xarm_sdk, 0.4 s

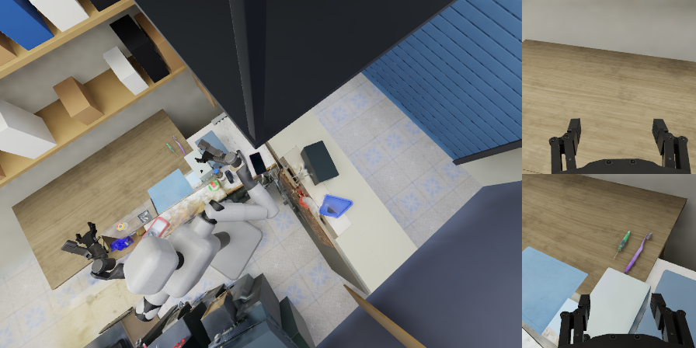R 293 -440 277, 86 20 -46, 19 -98 -7, 61. L 573 237 256, 96 -13 -25, -13 -99 2, 72. Camera -209 -324 1353, 13 -19 -97, -84 -54 -1
right.set_servo_cartesian([293.2, -440.0, 277.1, -171.2, -62.2, 3.2])
right.set_gripper_position(716)
left.set_servo_cartesian([573.2, 237.3, 256.0, 175.0, -75.5, -2.8])
left.set_gripper_position(850)

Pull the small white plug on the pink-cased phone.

right.set_servo_cartesian([201.9, -485.1, 264.0, -169.4, -64.2, -5.6])
right.set_gripper_position(639)
